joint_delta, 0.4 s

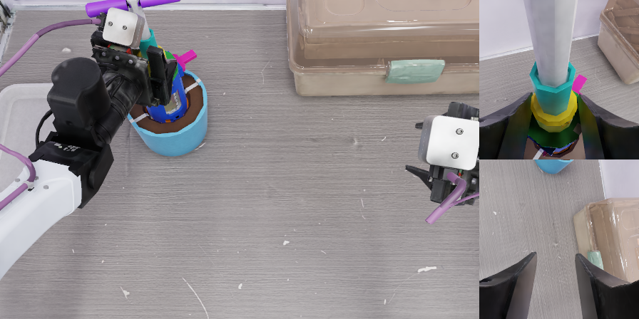R joints 10 65 83 -60 -42 -65, 260 -171 332, 44 75 -49, 85 -17 49, 45. L joints -13 92 55 27 5 0, 476 177 211, 93 -32 -17, -32 -95 2, 52. Camera 0 8 856, 42 4 -90, 2 -100 -4

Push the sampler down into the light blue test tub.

R500500500500500500501 L499483516488498506499
